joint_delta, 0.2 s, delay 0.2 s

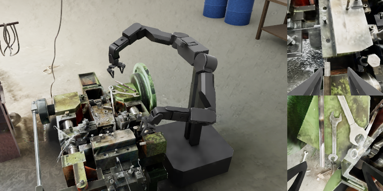R joints -98 38 115 -68 -1 74 -22, 504 -285 124, -8 15 -99, 86 52 0, 99. L joints 23 -42 -19 92 45 9 -63, 504 368 57, 61 -5 -79, -9 -100 0, 45. Camera 871 1506 1155, -26 -78 -56, -95 32 0

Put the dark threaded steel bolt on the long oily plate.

R500500500500500500500501 L444479525509516497535501
